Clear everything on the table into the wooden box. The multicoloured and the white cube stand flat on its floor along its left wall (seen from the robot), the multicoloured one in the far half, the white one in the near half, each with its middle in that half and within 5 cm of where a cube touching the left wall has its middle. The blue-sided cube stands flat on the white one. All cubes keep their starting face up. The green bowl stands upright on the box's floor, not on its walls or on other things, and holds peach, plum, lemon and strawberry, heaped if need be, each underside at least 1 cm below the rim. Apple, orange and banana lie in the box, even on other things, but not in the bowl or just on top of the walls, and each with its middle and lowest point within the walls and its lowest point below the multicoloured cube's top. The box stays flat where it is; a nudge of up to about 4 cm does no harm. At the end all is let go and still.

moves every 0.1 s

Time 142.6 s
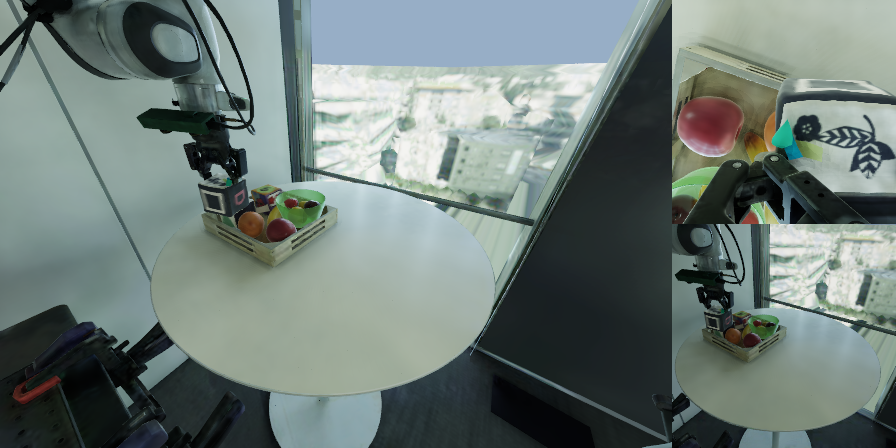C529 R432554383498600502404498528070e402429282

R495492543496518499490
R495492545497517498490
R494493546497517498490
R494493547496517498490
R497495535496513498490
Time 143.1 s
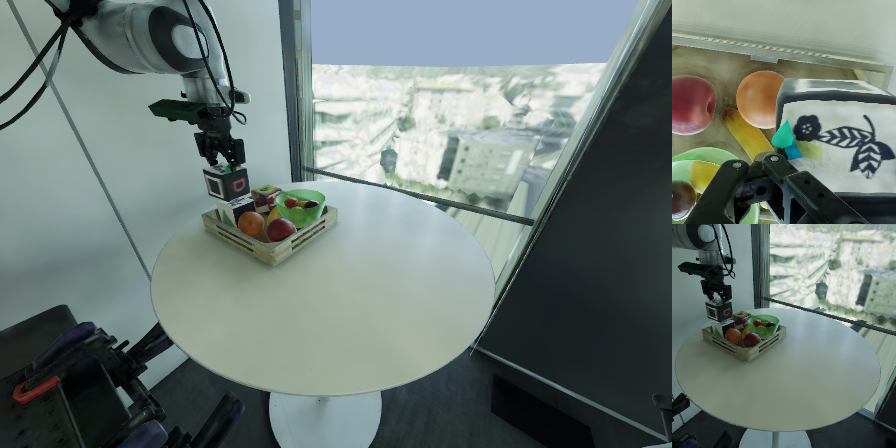C529 R427551399498600502411497546070e404433291

R499498534496511498490
R500501531497510498490
R501501529497509498490
R502507519497507498490
R504511509497505498490
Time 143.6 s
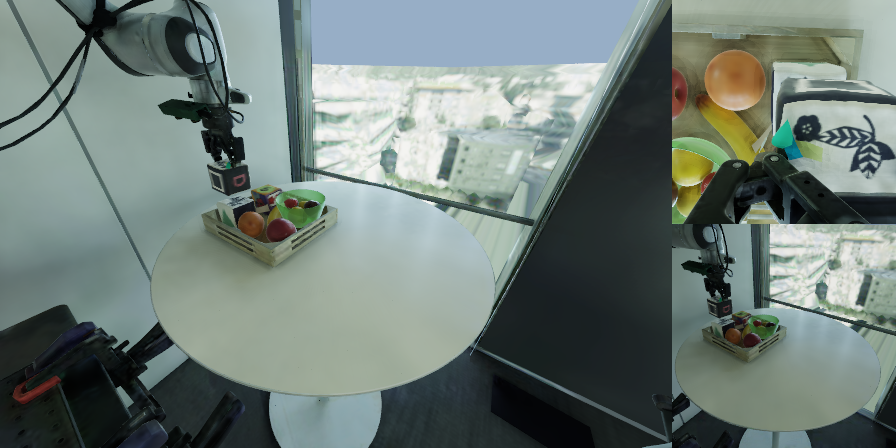C529 R424553410498600502416497554070e405438299

R506513501497503498490
R508509499497502497490
R508506498498502497490
R507505499499502497490
R506505498499502497490
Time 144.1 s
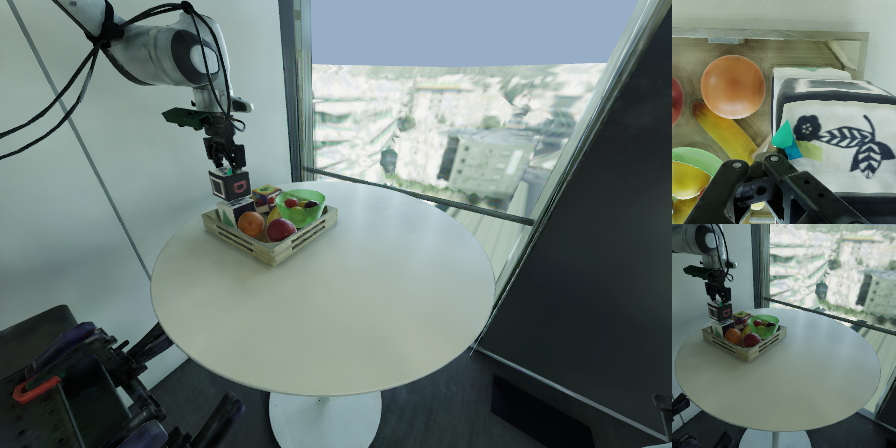C529 R424557409497600500416497554070e405440301

R506504498499502497490
R506505496499502497490
R506505495499502497490
R506504496499502497490
R506502496499502497490
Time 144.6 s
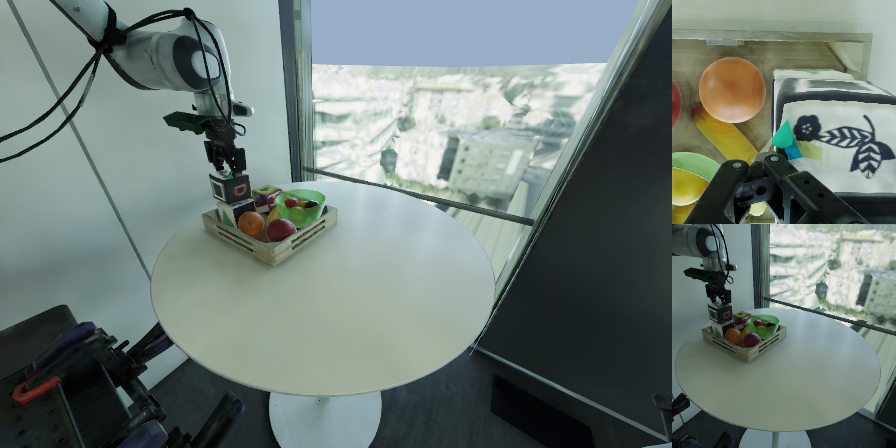C529 R424559409497600500416497555070e405441302

R506500497500502497490
R506499497500502497490
R506499497499502497490
R505498496499502497490
R504498497499501497490
